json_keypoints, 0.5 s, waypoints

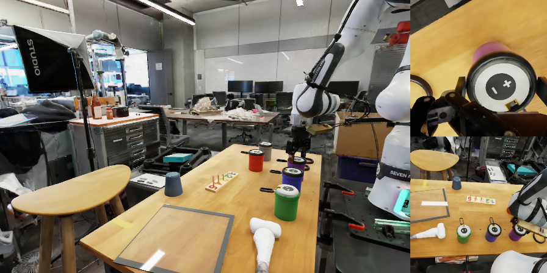R 312 -165 95, 0 -1 -100, 48 88 -1, 79. Camera 251 832 426, 46 -86 -23, -88 -48 -1
{"arm": {"points": [311.9, -164.1, 215.3, 288.6, -208.5, 95.6, 336.0, -121.5, 95.1]}}

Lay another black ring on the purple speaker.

{"arm": {"points": [314.1, -165.0, 216.5, 300.1, -191.9, 96.6, 328.6, -139.5, 96.4]}}
